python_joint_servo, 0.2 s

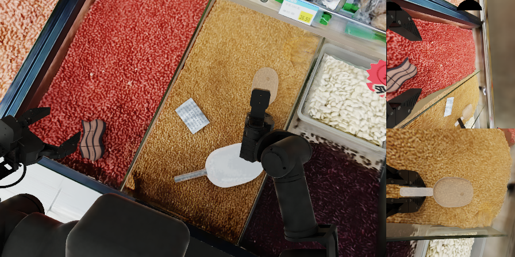R joints -25 -29 29 -104 -79 63 -58, 519 -161 9, 56 0 -83, 16 -98 11, 22. L joints 60 10 49 -154 29 37 -33, 272 345 130, 79 -22 -57, -28 -96 -2, 108. Camera 134 -78 1083, 24 9 -97, 36 -93 0
right.servo_j([-0.430, -0.506, 0.506, -1.813, -1.370, 1.103, -1.006])
right.gripper.move(0.022)
left.servo_j([1.056, 0.173, 0.860, -2.683, 0.498, 0.640, -0.577])
left.gripper.move(0.108)

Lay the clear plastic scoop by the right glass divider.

right.servo_j([-0.432, -0.506, 0.505, -1.811, -1.372, 1.103, -1.004])
right.gripper.move(0.000)
